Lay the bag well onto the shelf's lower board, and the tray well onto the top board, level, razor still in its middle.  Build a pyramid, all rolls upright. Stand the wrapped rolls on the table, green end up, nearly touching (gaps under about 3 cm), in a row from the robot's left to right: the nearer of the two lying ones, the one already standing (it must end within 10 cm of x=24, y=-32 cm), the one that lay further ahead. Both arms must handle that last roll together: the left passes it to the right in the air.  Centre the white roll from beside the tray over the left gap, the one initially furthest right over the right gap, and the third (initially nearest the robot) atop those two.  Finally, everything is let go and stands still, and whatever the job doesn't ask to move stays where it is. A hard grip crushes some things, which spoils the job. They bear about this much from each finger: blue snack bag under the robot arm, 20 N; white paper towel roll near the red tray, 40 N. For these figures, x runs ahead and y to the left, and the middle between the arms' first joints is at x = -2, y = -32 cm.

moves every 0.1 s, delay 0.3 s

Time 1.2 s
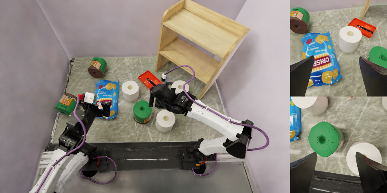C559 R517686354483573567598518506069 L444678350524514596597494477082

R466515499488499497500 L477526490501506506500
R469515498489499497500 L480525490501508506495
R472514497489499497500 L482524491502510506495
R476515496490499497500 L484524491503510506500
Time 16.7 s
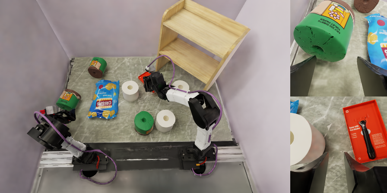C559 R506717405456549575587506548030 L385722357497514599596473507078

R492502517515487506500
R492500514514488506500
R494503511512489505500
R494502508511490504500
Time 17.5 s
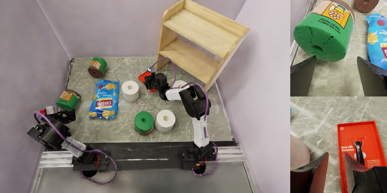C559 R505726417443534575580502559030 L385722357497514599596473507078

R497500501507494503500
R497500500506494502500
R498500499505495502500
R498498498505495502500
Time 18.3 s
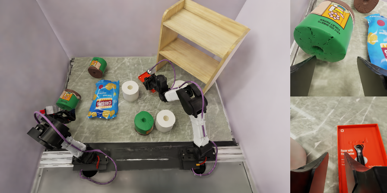C559 R504729418441529575579501561030 L385722358497514599596473506078

R499498497503495501500
R500499496503496501500
R500500496501497501500
R500501497
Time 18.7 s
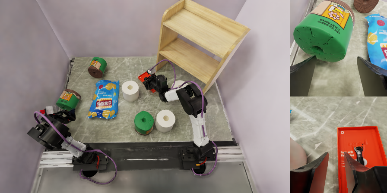C559 R503728418439527575578500563030 L385722358497514599596473506078

hold
hold
hold
hold
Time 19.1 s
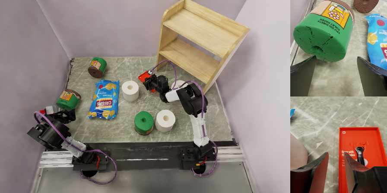C559 R503728417437525573576500565030 L385722358497514599596473506078

hold
R502501501 L500500501
R503501502 L500500503500501501500
R506502503500502499500 L501500506500502501500
R508503505 L501500509500503501500
R508507504 L502501511500503500500
R507510504 L502502511499503500500
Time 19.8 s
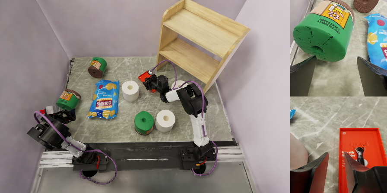C559 R504728418437525574576500565030 L385722358498514599596473505078

R504512502 L502504512499503500500
R501512500 L501504512499503500500
R499511500 L500505511499503500500
R498510500 L500505510
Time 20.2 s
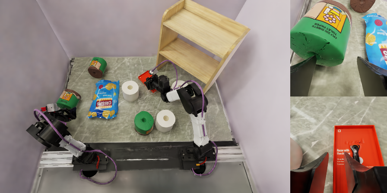C559 R507731419439527574577500564030 L386723362504514599596473500078

R498507500 L499503507500501500500
R498506500 L500504507500501500500
R498504500 L498502508500501501500
R498504500 L499500508
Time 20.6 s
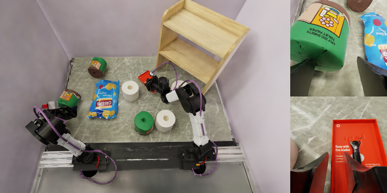C559 R507735419439527574577500563030 L387725365508516598596471497078

R498504500 L499499507
R498504500 L499500506500500501500
R498501500 L497499505
R498500500 L496498504
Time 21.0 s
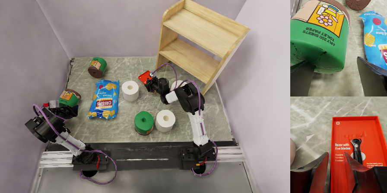C559 R507737419439527574577500563030 L387726367510516598595470495078

R498498500 L497499502
R498498500 L498499501
R498498499501500501470 L497499501
R498499499501500501470 L497499501
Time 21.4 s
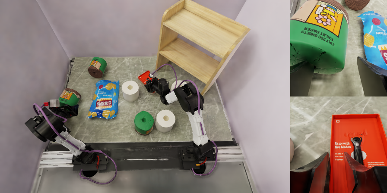C559 R507738419439526575577500563030 L387726368511516598595470494078

R498499499500500500481 L498499501
L498499501
hold
hold
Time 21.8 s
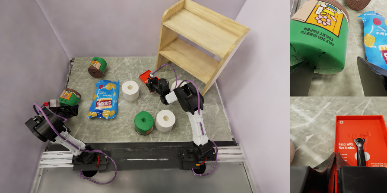C559 R507737419438525575577500564002 L387726368510516598595470495078

hold
hold
hold
hold
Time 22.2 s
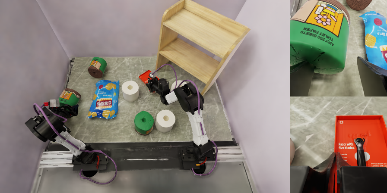C559 R507737419438525575577500564003 L387726368510516598595471496078

R501497500500500500498 L500499500501500501460
R501494500 L500499500501500501460
R501484500501500501498 L500499500501501501460
R500475499502500502498 L501501500500500500477
R501460496503501502498 L501501499499500500480
R502446494504501503498 L501501499499500500482
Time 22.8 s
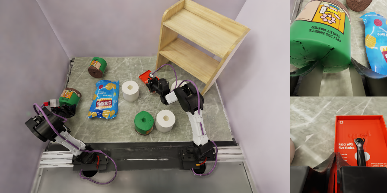C559 R507737419438525575577500564003 L387725368509515598596472495042

R501443497505501503498 L501501499499500500483
R501433499507501504498 L501501499499500499483
R503432497506502504498
R505435493504502503498
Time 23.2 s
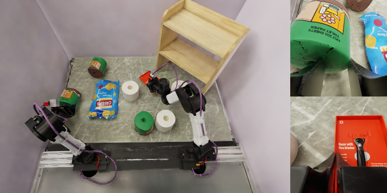C559 R508732416439528574577500564003 L387725368509515598596472495040

R507433491504502503498 L501499499
R507432491504503504498 L501497499
R508435489503503503498 L501495499
R506451492502502503498 L500496500
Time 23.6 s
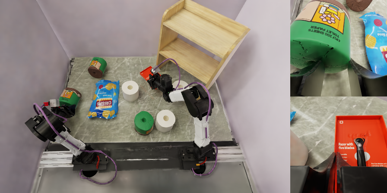C559 R509718415439525575578499563003 L387725368509515598596472495040

R507453491502502503498 L500490500
R508452490502503503498 L500485500500501502490
R509444488502503503498 L500479500
R506445491504503503498 L499481501501501503490
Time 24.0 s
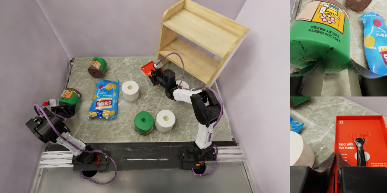C559 R511704412440524576578500562003 L387724368510517598595470496040

R509432490506503504498 L501471499499503507490
R510424488505504504498 L505462496496506509490
R513412485505504504498 L515451490492509514490
R510419490507504505498 L513461492494508512490
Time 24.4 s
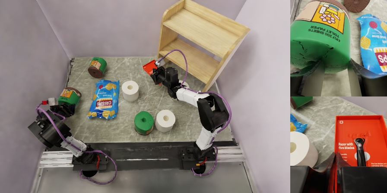C559 R513696409441525577580500561003 L388721367510519598595469496040

R511416489507504505498 L523472485489510511490
R514423487505505504498 L531486476483510508490
R518421484502505502498 L539482470479512510490
R514432486503504503498 L530480476486510511490
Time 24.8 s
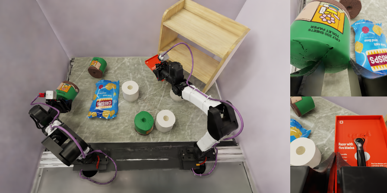C559 R516678405443522579581499559003 L391703366513523597598484490040

R514432485505504503498 L528484477487510510490
R514440485504504503498 L526496477486509508490
R515442486502504503498 L529496476484509508490
R513448489503503503498 L522491483490508508490
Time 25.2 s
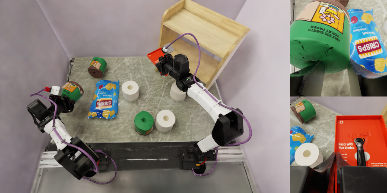C559 R519662402445522581583499556003 L400695360519538591598493483040

R515442487505503504498 L521487483492508509490
R518440486505504504498 L521489483491507509490
R519433485505504504498 L525488481489509510490
R516440487506504504498 L520488487493507509490
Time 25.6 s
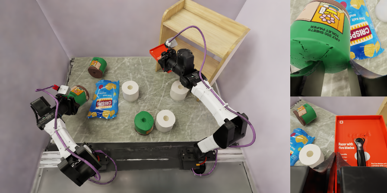C559 R521653399447524581583499555003 L409695354523551583597495476040

R517441486506504504498 L518490486493507509490
R519446486504504503498 L519494485491506509490
R522441486504504503498 L524493483490508510490
R519449490505503504498 L518492489493506508490
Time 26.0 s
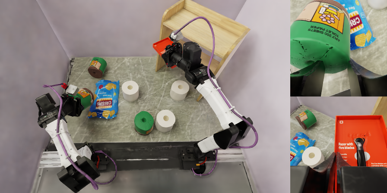C559 R525641397448522583585499553003 L417692348526561575595499468040

R520457494503503503498 L518493487493504508490
R522467497 L519495486491503508490
R525462498 L524495484490504509490
R531460502 L529494482490505509490
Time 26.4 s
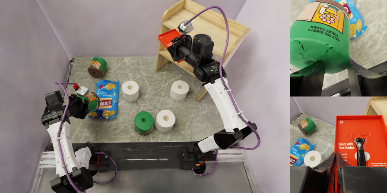C559 R530626394451518585586498550003 L425692343527570566591504458040

R533467504502498502498 L527496480489503510490
R533476506501497501498 L524497481490501510490
R532487512501496501498 L524498481490500510490
R530492515501494500498 L524498482490499510490
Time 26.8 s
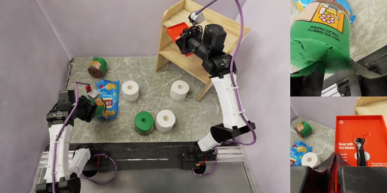C559 R541616396455518587589500546003 L436692337529580553583507445040

R529494516502493500498 L525499484490499510490
R528494517504493500498 L528502485489499511490
R526494517505493500498 L530504486489499511490
R521493514506493500498 L528503488491499510490
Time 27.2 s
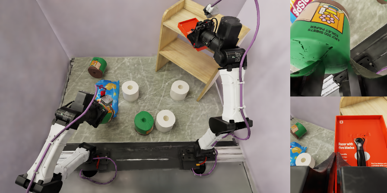C559 R554616403456521588590502544003 L447691328526588540575508434040

R519491515507493500498 L530506492492500510490
R518490516508493500498 L532510495492501510490
R513486512509493500498 L526508498494501508490
R512484511510494499498 L528514503493502509490
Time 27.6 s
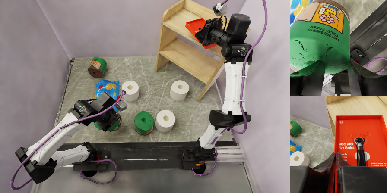C559 R564621410455523586589505545003 L458694322518595524567506426039

R510484510510494499498 L529518508493503509490
R505481506510495499498 L523514509495502506490
R507483508510496499498 L523517511496504505490
R508485509510496498498 L521517512496504504490
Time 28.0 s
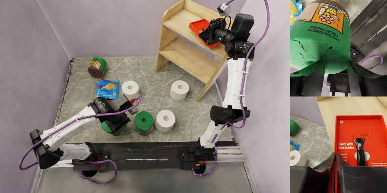C559 R569623414453523585588506547003 L466699321509599514562506422039

R506483507510496498498 L517512510497504503490
R508486508509496498498 L516516511497505503490
R508486508508496498498 L512515510497505502490
R505483505509496498498 L509511509498504501490
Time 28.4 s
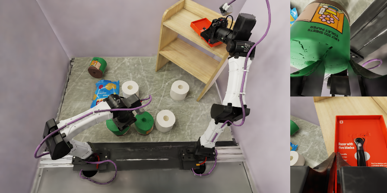C559 R572624417452522585587506548003 L472705324502600509560506420039

R504483503509497498498 L507513508498503502490
R501485500508497499498 L507512508499503501490
R500484500508497499498 L505513507499503501490
R500485500507497499498 L503514505498502501490
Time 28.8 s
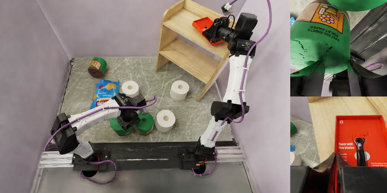C559 R575625420452521585587505549003 L475709326501600506557505418039

R500484498507497499498 L501514503
R499484498507497499498 L499515502
R499484498507498499498 L499516502
R499484498507498499498 L499516502
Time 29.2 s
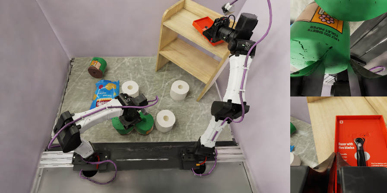C559 R575625420451520585587505549003 L476711327501600506555505416039

R500485498506498499498 L499516502
R500488498505498499498 L499513501
R500491497503499499498 L498511501
R499494498 L498509501
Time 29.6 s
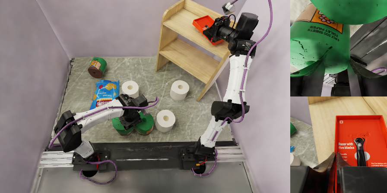C559 R575624421450518585586503550003 L476713327501600506554505416039

R499496499 L498509501
L498508501
L498508501
R499506501 L498507501
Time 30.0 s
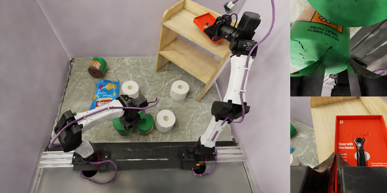C559 R575621420449515585586501551003 L476714327501600506554505416039

R500509502497500501498 L498505500
R500509502497500501498 L498502499
R501509502497500501498
R500508502 L498499499
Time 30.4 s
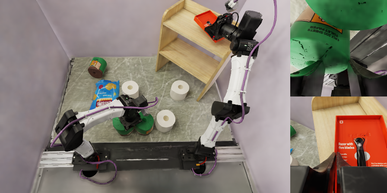C559 R575619420449514585586499551003 L476716328501600505555504416039

R500506502 L498499499
R500504501 L498499499
R500504501
R500503501
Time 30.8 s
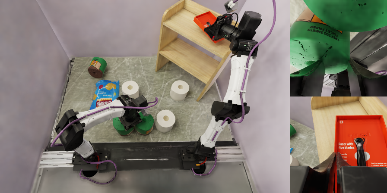C559 R575620420449515585586500551003 L476716328501600505555504416039

R499503501
hold
hold
R500498499
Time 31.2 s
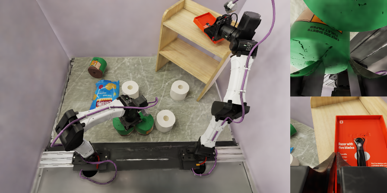C559 R575622420449516585586501551003 L476716328501600505555504416039

R500498499
R500498499
R500498499
R500497499
R499496499
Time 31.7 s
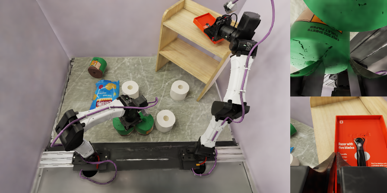C559 R575622420449516584586501551003 L476716328501600505555504416039

R499496499
R500498499501500499498 L499502500500500501490
R502500499 L499505501499500502490
R503504499499500498498 L499508501
R504507498 L499512501498500503490
R505507497499500497498 L500513501498500503490
R506509497498500497498 L501514502498500503490
R507508496499501497498 L502511502
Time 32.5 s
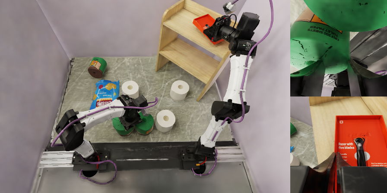C559 R575624421449517584586502552003 L476717328500600504555504416039

R507507494499501497498 L502508502
R506507494498500497498 L502507502500500500519
R506505493498501498498 L502506502500500500519
R506505494497501498498 L502506502500500501517
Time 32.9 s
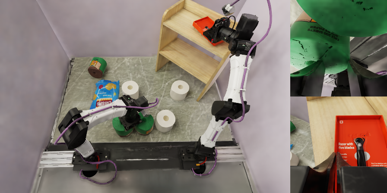C559 R576627422449520584586501552003 L476719328497600502555503416039

R506504494497501499498 L501506502
R505504494497501499526 L502503502500500500500
R505503494497501500526 L502499502
R504502495498502500522 L504489502502500497509
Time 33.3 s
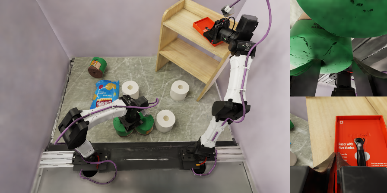C559 R577628421449521583585500552002 L476719328497600502555503416057

R503501495 L505481503504501495509
R501496496500501500500 L508469506505501493508
R501491496502501501500 L511456509506501492500
R501483496505501503500 L513449519507502490500
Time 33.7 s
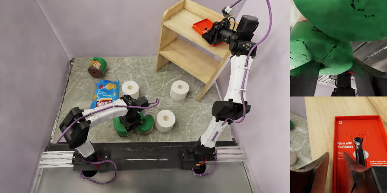C559 R578629421449522583585501552027 L476720328497600502555503416065

R501475497508501504500 L512450526507503490500
R500474497509500504500 L505462522504503493500
R498472496509500504500 L503472527504505494500
R497472496509499505500 L504480531503506494500
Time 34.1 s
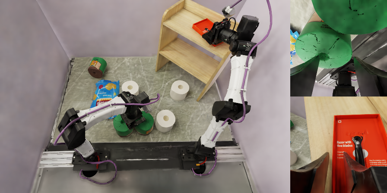C559 R578628421450521584586502551027 L480709333505600508555504416066

R497473497509499505500 L507484539503507494500
R497475497508500505500 L509488545503507492500
R498477497508500504500 L511490546504508491500
R498478497507500504500 L512492547505509490500
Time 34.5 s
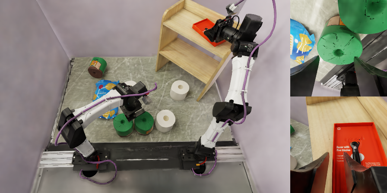C559 R578623421449513585586501551027 L479703343509599512554505416066

R498481497506500503500 L513491537505508491500
R498485495505500502500 L515493539506508490500
R497487493504500502500 L515494541506508490500
R496489491503500501500 L516495548507508489500
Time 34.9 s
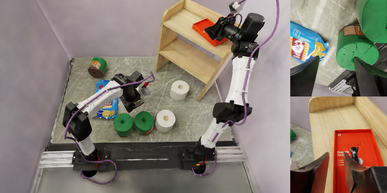C559 R578619421449508586586501551027 L479703356513598513551504414066

R495487485503500501500 L515498553507507488500
R493487480503500501500 L516500553507508488500
R493489480 L516499543507507489500
R491487474503500501500 L516501541507508489500
